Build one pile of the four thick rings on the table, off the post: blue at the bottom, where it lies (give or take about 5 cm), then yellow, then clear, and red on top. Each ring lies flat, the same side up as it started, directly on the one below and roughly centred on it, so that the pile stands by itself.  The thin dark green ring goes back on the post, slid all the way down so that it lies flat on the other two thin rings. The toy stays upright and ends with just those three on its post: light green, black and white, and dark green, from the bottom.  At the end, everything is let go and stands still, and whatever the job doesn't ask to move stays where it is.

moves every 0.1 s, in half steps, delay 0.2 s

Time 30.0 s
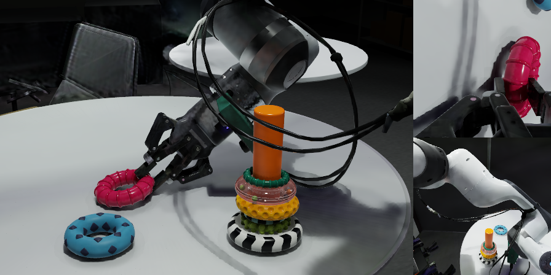C521 R473606481426560470443420479025e556492412

hold
hold
hold
hold
hold
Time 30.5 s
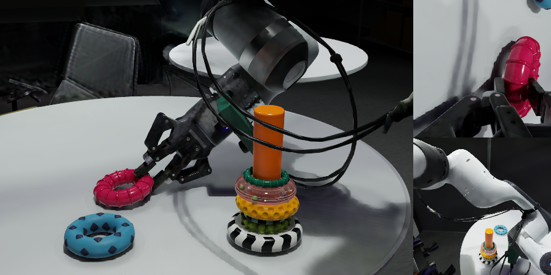C521 R473606482426560470444420479025e556493412

hold
hold
R502500496500500500514
R502500496500500500511
R502500496500500500511
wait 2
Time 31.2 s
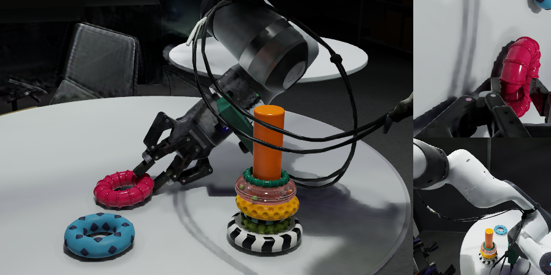C521 R473606482426560470444420478032e556493412

hold
R501496502
R501496502
R501496502
R501496502
R501496502
R517484507
R530474511
R542460514495500497540
R549450513491500492540
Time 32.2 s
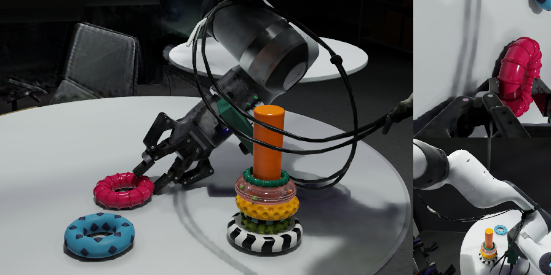C521 R473606482426560471444420478036e556492412

R558442505480498480540
R561438497471498470534
R563438487463498463526
R564442482462500459518
R565450477462500459509
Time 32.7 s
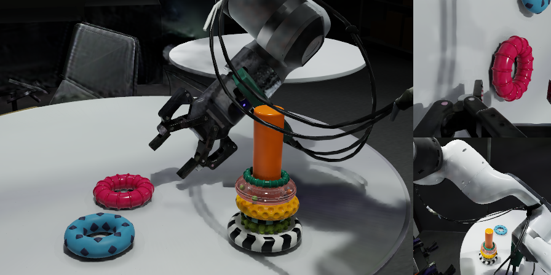C521 R482598484431563465438423484069e559488412

R565458475462500456500
R566464472462500456500
R566468469463498455500
R566470469463498455500
R567472468463498455500
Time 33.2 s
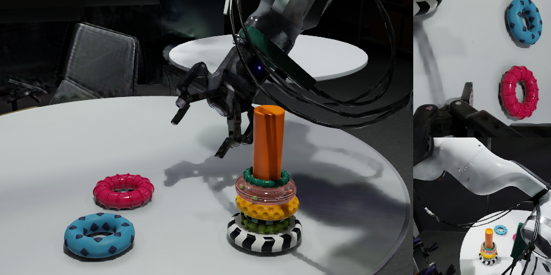C521 R493590479445567451423436499082e561483412

R567474468462500453500
R567478468464500452500
R566482466465498451500
R566488466465498451500
R547498480476498463500
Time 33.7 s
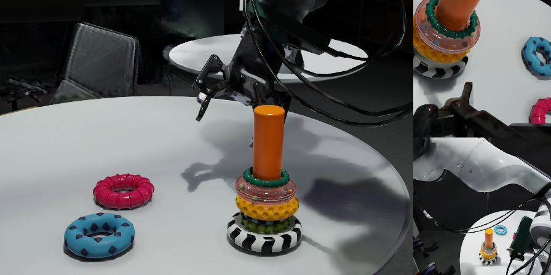C521 R505583469463564433410459511082e563483414

R544504483478498463500
R544506483480496465500
R542504482480496465500
R533506492486496472500
R529508496488498474500
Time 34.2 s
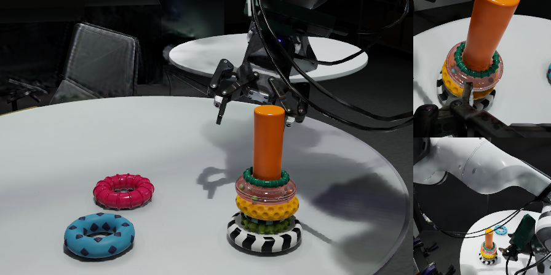C521 R513580462474557422404478516082e564485416

R527506498489498475500
R527506498489498475500
R526506496490496477500
R524508497492496478500
R524508497492496478500
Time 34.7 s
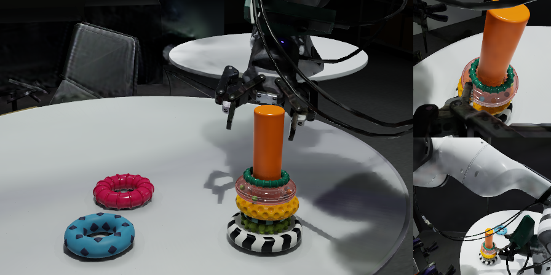C521 R517579458479552417402488517082e564487417

R524508497492498478500
R521508503493498480500
R517508507496498483500
R515508511498496486500
R512510511499496487500
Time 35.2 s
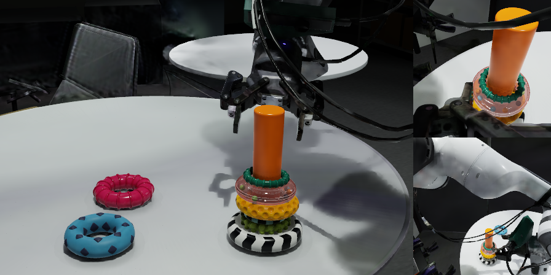C521 R519578456483549414402494517082e564488417

R511510512499496487500
R511510512499498487500
R508508512501498489500
R502506509500498494500
R500500506
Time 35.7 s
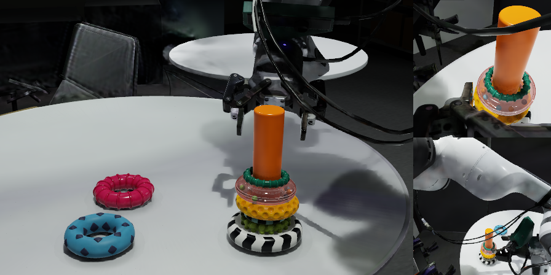C521 R521579456485549414401499516082e564490418

R497498503
R496496501
R497496500
hold
hold
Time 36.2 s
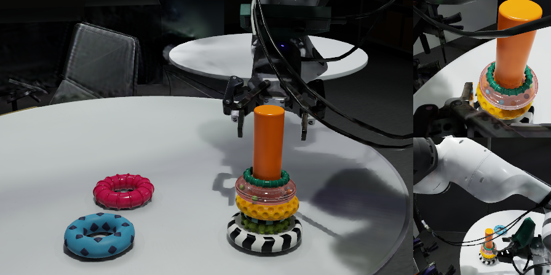C521 R521580458487549414401501515082e564492419

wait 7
R496510483
R491520465
R488528452
R487532448
R486528451
R491518463505502503500
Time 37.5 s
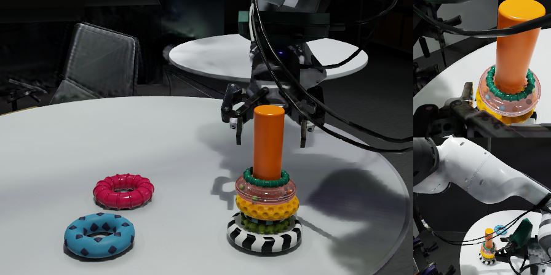C521 R520582454488547413401502515082e563491418

R493512471507502505500
R496508477507502505500
R496508480507502505500
R497508481507502505500
R496510480507502505500
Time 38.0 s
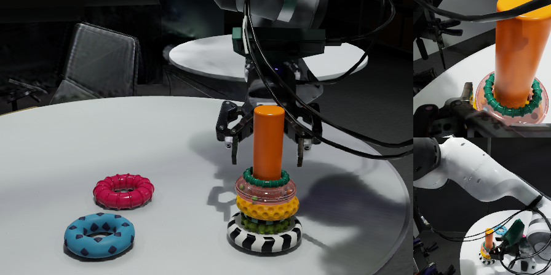C521 R519586447488547413401503514082e560489415

R496510480507502505500
R496510483505502503500
R498506489505502503500
R498504494507502505500
R499502498507502505500
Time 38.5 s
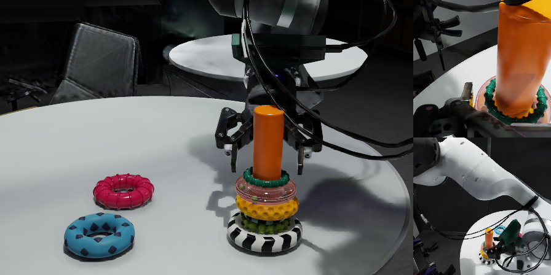C521 R519588444488547413401503515082e559488413

R497500500507502505500
R497500500507502505500
R497500500507502505500
R497500500505502503500
hold
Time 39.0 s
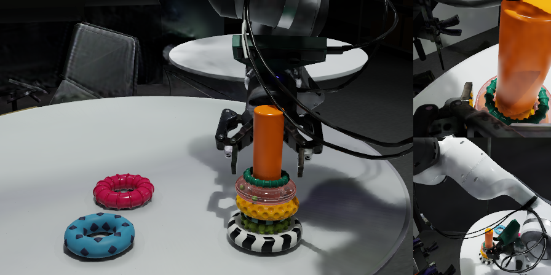C521 R519588444488548413401502515082e559487412

hold
hold
hold
hold
hold
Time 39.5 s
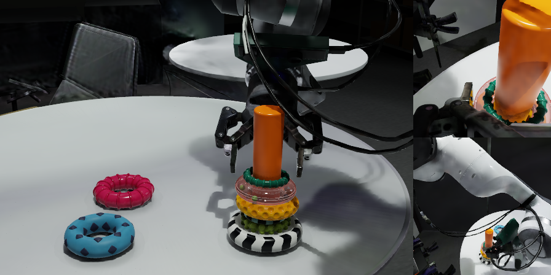C521 R518588443487550414401500516082e559485411

hold
R500502503500500500460
R500502503500500500460
R498502501500500500460
R498502501500500500460
R498502501500500500460
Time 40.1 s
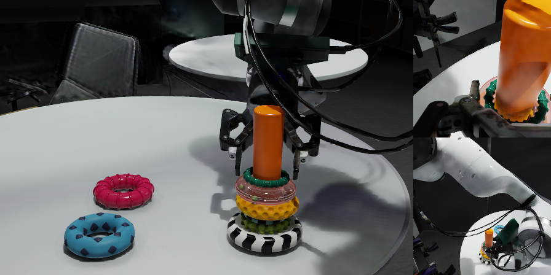C521 R518588444486550414401500516067e559485411

R498502501500500500460
R498502501500500500460
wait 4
R500480500
R500456500
R502414499
R502372496
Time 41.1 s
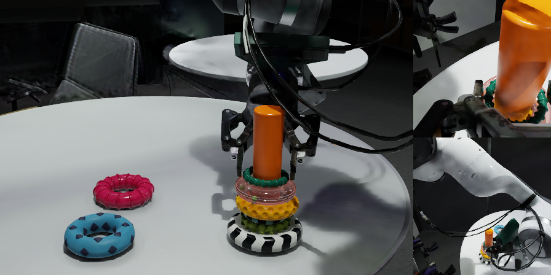C521 R518588444486550414401500516064e559484411

R503340495
R506324492
R514328488
R521338484
R538376486496500495490
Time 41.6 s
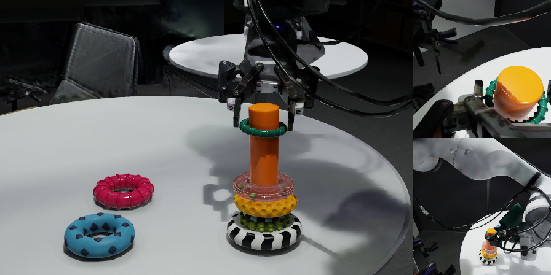C521 R517567446486550415401498515064e562476408

R553412488495500494490
R573466492495500494490
R585506494495502494490
R577520494495500497490
R574538496
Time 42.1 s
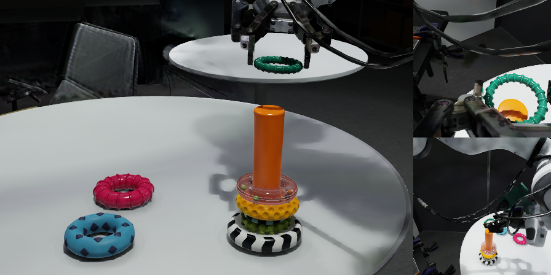C521 R523550447486551415401499515064e567466405

R568552499
R569564503
R552552502
R548558503
R548566506
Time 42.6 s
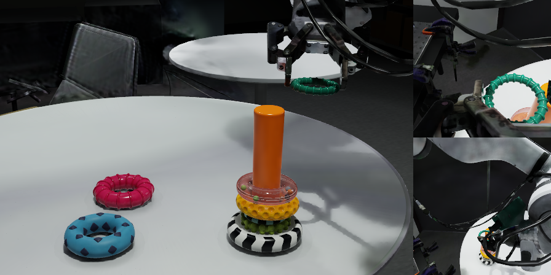C521 R535558447485549414401499516064e569466407

R553576506
R544560504
R542564503
R541570504
R542580506
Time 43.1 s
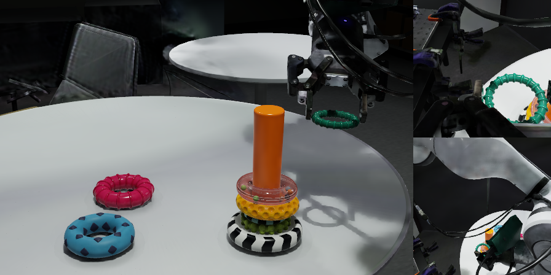C521 R542570448485549414401499517064e568471410

R534562502
R531566502
R530572503
R528584505
R522564504
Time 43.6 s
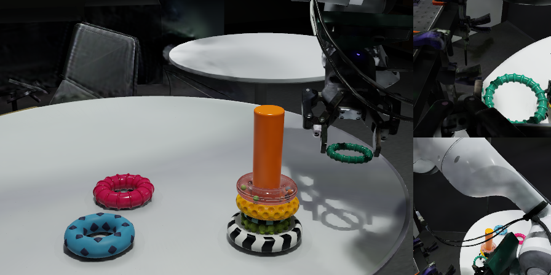C521 R548582449485550414401500517064e568477414

R517570504
R509568508
R504568510
R501562510
R498554510
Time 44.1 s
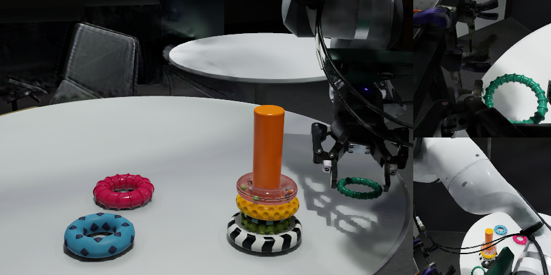C521 R552594448486550414401500516064e567483417

R496544511
R494536511
R494530511
R494526511
R494524508
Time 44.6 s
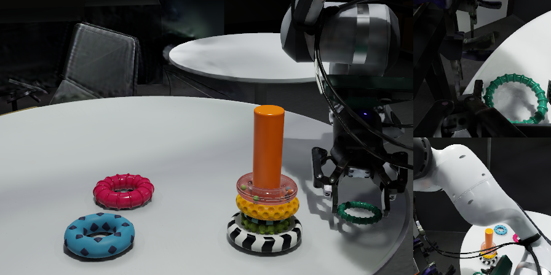C521 R553605448487550414401501515064e566489420

R494522508
R494524508
R494518508
R494514508
R494508508
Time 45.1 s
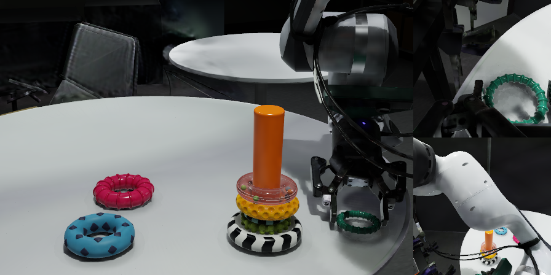C521 R553608448488550414401501515064e566492421

R494504508
R492504507
R492502507
R495502507
R498502504
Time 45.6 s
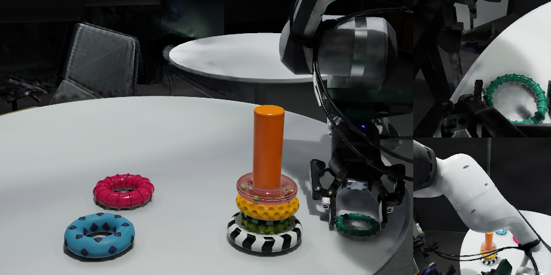C521 R553609449488550414401501515064e566493421

hold
hold
R503502497
R503502497
R503502497
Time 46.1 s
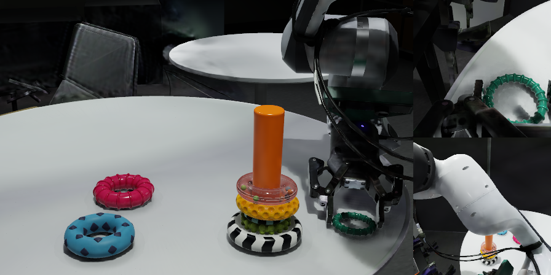C521 R552609450486549414401498516064e568493422

R503502497
R503502497
R503502497
R503502497
hold
R503502497500500497514
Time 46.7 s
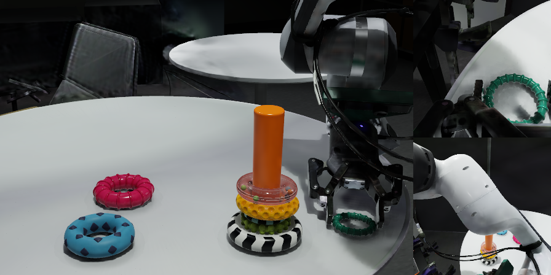C521 R552610450486549414401499515064e568493422

R503502497500500497514
R502502499499500498514
R500500500500500500508
R497496503
R494490505
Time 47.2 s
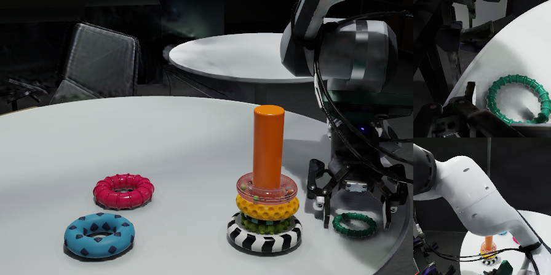C521 R553611449487549414401501515078e568494422

R494490505
R495490504
R497492500
R499492498
R500492497
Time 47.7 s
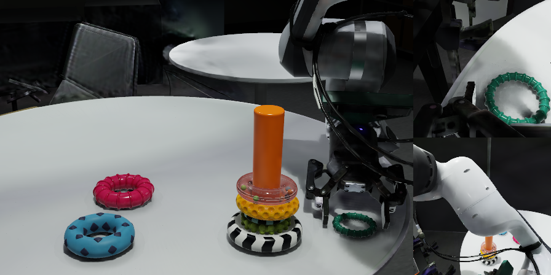C521 R552611450487549414401501515078e568495422

R502482514
R506472532
R507466542501500507480
R507462544502500514480
R504464539505498530483
R501466528507496542492
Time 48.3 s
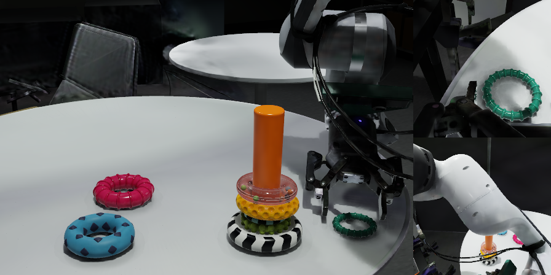C521 R552609453487550415401500515075e568494423

R492468521508494552500
R481470514509496556500
R471472509509496559500
R468474506510496560500
R466476503510498560500
